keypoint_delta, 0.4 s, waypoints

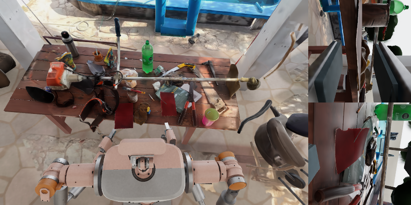R 117 1196 496, -19 32 93, -6 -95 32, 71. L -277 1313 512, 40 -1 92, 2 -100 -2, 25. Camera 1316, 2 86 51, 100 -2 0

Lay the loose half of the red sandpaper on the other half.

R500500500500496501500504499 L515506532497495500498486502
